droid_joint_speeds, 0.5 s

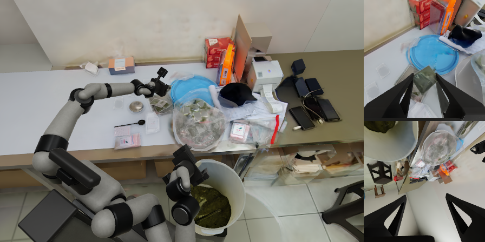R joints 41 71 125 -141 28 -40 -89, 277 -256 388, 80 -1 -61, 30 88 37, 89. L joints -89 24 -98 -57 118 10 11, 655 159 205, 79 -9 -60, -12 -99 -1, 47. Camera -61 -409 1140, 49 32 -81, 54 -84 0

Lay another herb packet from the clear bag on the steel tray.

[0.00, 0.00, 0.00, 0.00, 0.00, 0.00, 0.00, 0.01, 0.24, -0.04, -0.02, 0.17, -0.09, -0.16, -0.06, 0.73]
